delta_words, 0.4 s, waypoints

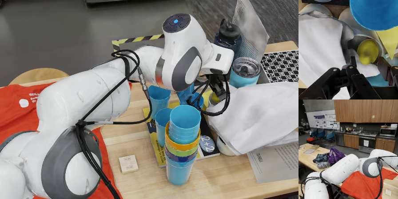R 215 839 747, 44 88 15, -30 -1 95, 41. Camera 983, 0 76 65, 100 0 0

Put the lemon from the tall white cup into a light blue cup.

R right 3 down 20 near 4 cw 1 open 1
